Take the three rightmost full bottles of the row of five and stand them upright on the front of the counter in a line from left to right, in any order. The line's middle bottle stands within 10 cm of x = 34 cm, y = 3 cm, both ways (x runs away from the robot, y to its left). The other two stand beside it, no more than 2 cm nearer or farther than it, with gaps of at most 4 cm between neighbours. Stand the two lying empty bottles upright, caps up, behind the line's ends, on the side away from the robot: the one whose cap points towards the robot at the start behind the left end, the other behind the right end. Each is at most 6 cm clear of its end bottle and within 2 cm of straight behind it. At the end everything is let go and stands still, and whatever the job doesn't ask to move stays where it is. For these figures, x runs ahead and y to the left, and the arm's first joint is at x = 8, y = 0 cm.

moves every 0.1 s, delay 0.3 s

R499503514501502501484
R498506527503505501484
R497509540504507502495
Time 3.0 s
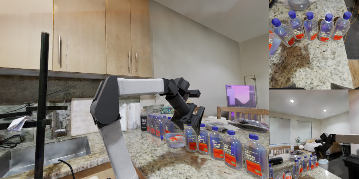C496 R565542375563569536549501413074

R499514545504510504507
R502519544504513505500
R504516529502513504500
R503515528503513503500
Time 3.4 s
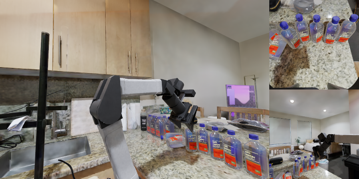C496 R563542384563567538549503413059

R502514532503514502500
R500516541504513502500
R500516532503511502500
R501518530503512502500
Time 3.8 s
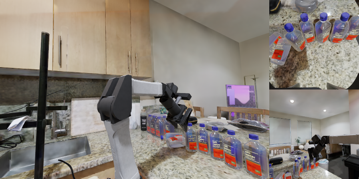C496 R562545395564568535542507410057

R501517532503513502500
R499519542504513502500
R499518533503510502500
R498520530503511502500
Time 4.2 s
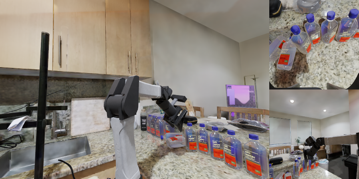C496 R561548405566567533535511407057

R498520531503512501500
R496521540504513501500
R496521532503510501500
R496523530503511501500
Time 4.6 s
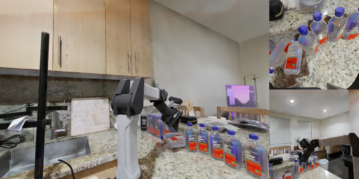C496 R560551416568567531528515405057

R496523531503512501500
R494525540504513500500
R494524531502510501500
R493527528502510501500
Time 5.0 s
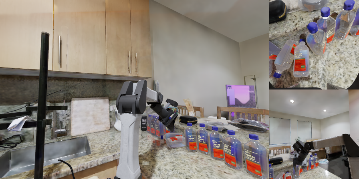C496 R558554427570566529521520404057

R495527528503511500500
R493528536504512499500
R492527528502509500500
R491530528502510500500
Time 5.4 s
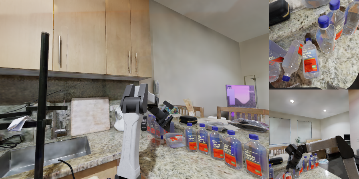C496 R556558438572564527514525404057

R492530528503511500500
R491532534504512499500
R490532523501509500500
R489536521500509500500
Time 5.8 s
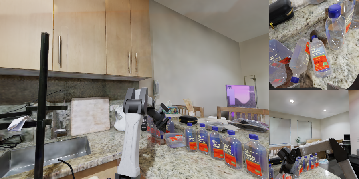C496 R553562449574562526507531405057

R491535520501510500500
R492534522501510499500
R490537517499509500500
R490534508497507500500
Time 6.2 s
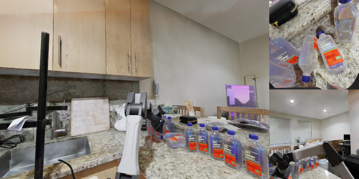C496 R551566460577559525501538408057

R492532504496506500500
R494530502496506500500
R495530503496505500500
R494531502495504500500
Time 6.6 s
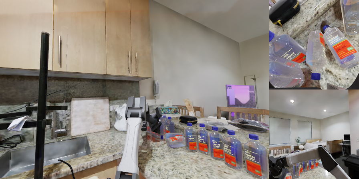C496 R549570468579556524496544410057

R493532500494504500500
R493532500494503500500
R493531500494503500500
R493531500494503500500
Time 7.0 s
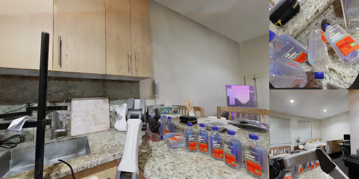C496 R548571471580555523493548412057

R494529498493503500500
R495528495492502501500
R495528493492502501500
R495527492492502501500
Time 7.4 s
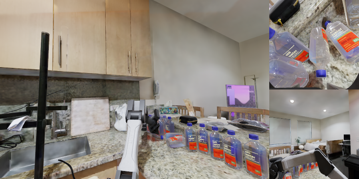C496 R548572473581554523492549413057

R495528492492501501500
R496528493492501500500
R496525493492501500500
R496519494494501500500
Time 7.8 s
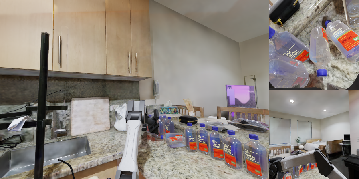C496 R547573473581554522491549414057

R498510496497500500500
hold
R502496500
R502497500
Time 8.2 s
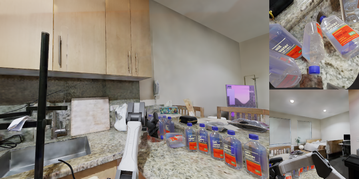C496 R546580472581556518490543410057

R501497500
R501496501
R501493502
R502491503
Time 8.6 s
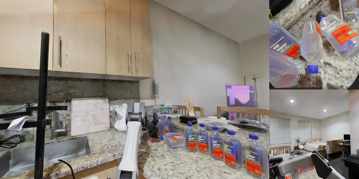C496 R546581471581556517490542410057

R501491502
R501492501
R501492501
R501492500
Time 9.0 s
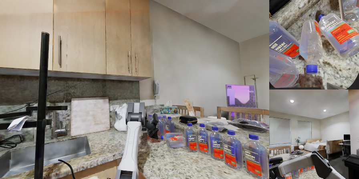C496 R546582471581556517490542410057

R501492500
R501493500
R500495500
hold
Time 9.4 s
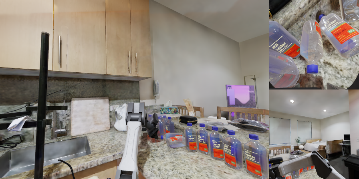C496 R546581472581556517490543410057

hold
hold
hold
R511509502
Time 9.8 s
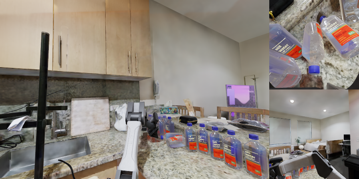C496 R546579472581555518490544411057

R521516504498500500500
R530524507
R535530509
R527533511
R515537511497498503500
R506537510497496504500
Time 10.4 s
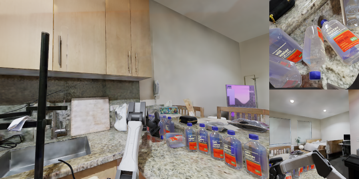C496 R551578472582554518490544411057

R502532511498496504500
R502530510499497503500
R502531509498498503500
R502531507498498503500
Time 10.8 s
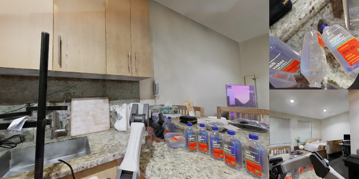C496 R558581472583553517490544411057

R501532506497498504500
R501530505497498504500
R501530504497499504500
R501530504497499503500
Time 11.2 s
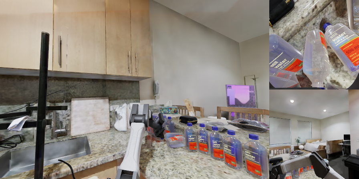C496 R558581473583553518491545411057

R500528502497499503500
R499520501498499502500
R499509501500499501460
R500501501501500501460
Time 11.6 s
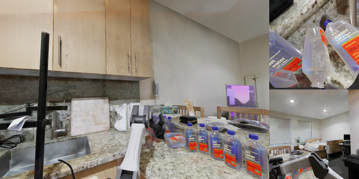C496 R559585474582554518491543410057

R500502500500500500460
R500502498499500500474
R500502498499500500475
R501502498499501500475
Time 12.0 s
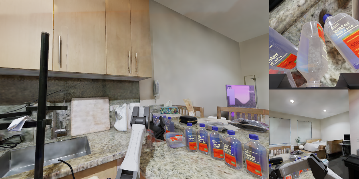C496 R558588475581556519491543410027

R499498498
R498493498
R496486498
R495480498
R494477499
R493478500
R494485498
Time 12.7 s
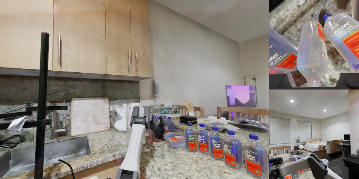C496 R558587475581556518491542410026

R495490497
R495495497
R495495497
R495494498
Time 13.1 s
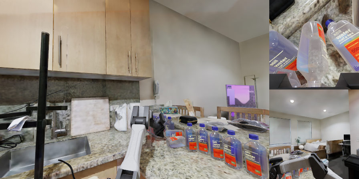C496 R558582475581556519491543410026

R496494499
R497493501
R497494502
R498496501
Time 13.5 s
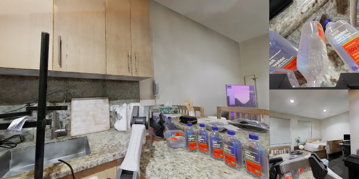C496 R558583474580557517490541410026

hold
hold
R502501498
R502501499
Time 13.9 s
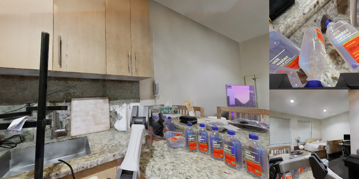C496 R557581475581557518490542410026

R502501499
R501501499
R502501499
R501501499
hold
hold
R501501499
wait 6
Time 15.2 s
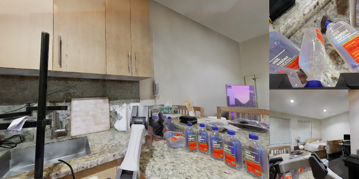C496 R557581475581556517490542410026

hold
R496485499503499502490
R492470497505498504490
R485448492509499509490
R479426486513499513490
R481431488513499512490
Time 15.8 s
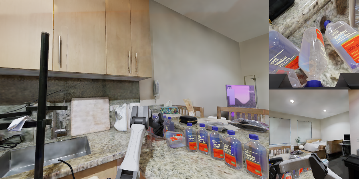C496 R557581474581556517490541410026

R481425484516500515490
R481427479518502519490
R482435470518504524490
R483439464517506526490
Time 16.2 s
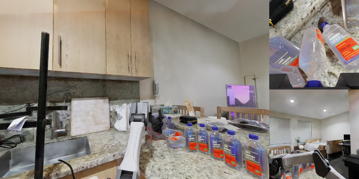C496 R553571471576562519486545412026

R484445461516506528490
R481456460514506529490
R481466460512506530490
R481472460511506531490
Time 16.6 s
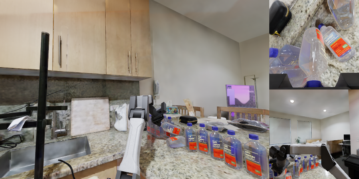C496 R550555464566571526473555421026

R484474461511506531490
R486473461512506531490
R489473463513507530490
R490475464513506530490
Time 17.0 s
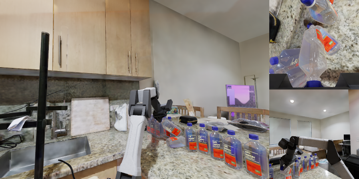C496 R549547453549582530453554430026

R493479465513506530490
R495481467513506530490
R498482467514506530490
R499482469514506529490
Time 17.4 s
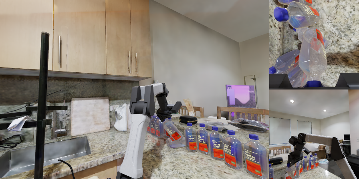C496 R552544441530589534433545441026

R499484469515505529490
R499484471516505528490
R499487471516505528490
R500487472516505527490
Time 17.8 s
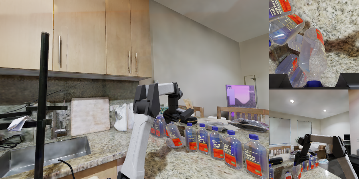C496 R558545430510591539417529453026

R494483483514502519490
R492490489512500514490
R491497493510499511490
R492501494510499510490
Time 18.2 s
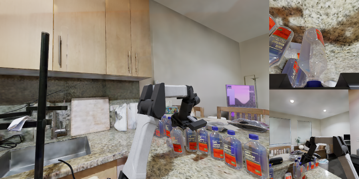C496 R563548420492587548407510465026

R499495496510500506490
R501497497508500503490
R498500500505498501490
R497503501504498499490
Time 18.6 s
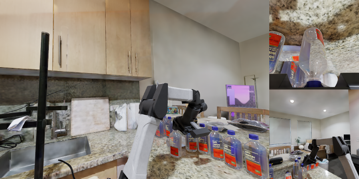C496 R562551416481582554405500468026

R497506500502498499490
R498509499
R499512499
R500515498
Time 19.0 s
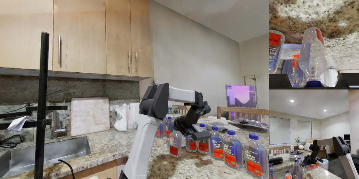C496 R562551416480578559405499469026

R500514497
R500514497497499499490
R500514496496499499490
R500514496495500499490
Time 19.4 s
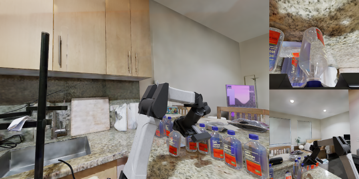C496 R562551417479576562405500468026

R501514495495500499490
R501514495495500499490
R501514495495500499490
R501514495495500499490
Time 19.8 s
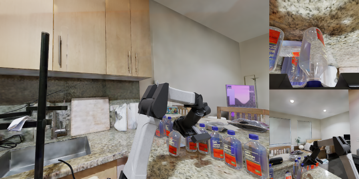C496 R562551417479575563405501468026

R501514495495500499490
R501514495495500499533
R501514495495500499533
R501514495495500499531
R501507498497499499510
R501502500
hold
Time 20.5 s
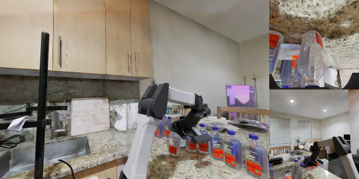C496 R562554416480577560405499468054

R501499501
R501497501
R501485499501499499500
R501473497500499498500
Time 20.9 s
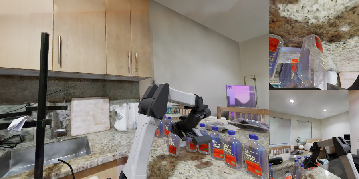C496 R562555415480579558405500468058

R498469500499497494500
R493473503496494491500
R487486506492491488500
R482493511490488485500
